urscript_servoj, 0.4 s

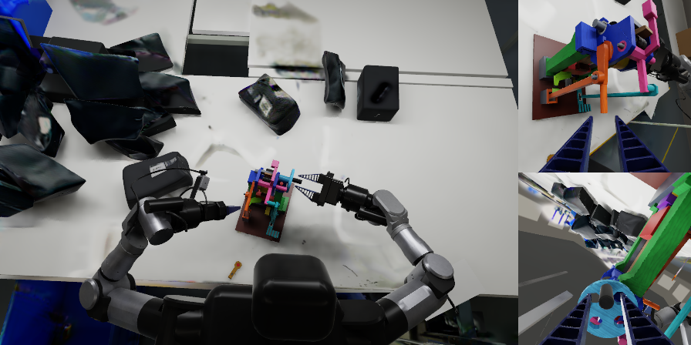R joints -44 -65 52 -82 7 -45 128, 461 -98 231, 37 91 -17, -83 24 -51, 37. L joints -17 60 10 -133 94 72 46, 340 118 291, 37 -72 -59, -21 -68 70, 30. Camera 55 48 1298, 38 0 -93, 4 -100 2
servoj([-0.7676, -1.1330, 0.8989, -1.4374, 0.1139, -0.7907, 2.2265]) # right
rq_move(163) # right
servoj([-0.3043, 1.0435, 0.1814, -2.3245, 1.6442, 1.2626, 0.8057]) # left
rq_move(182) # left

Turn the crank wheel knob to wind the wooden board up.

servoj([-0.7702, -1.1277, 0.9005, -1.4356, 0.1152, -0.7872, 2.2270]) # right
rq_move(232) # right
rq_move(180) # left
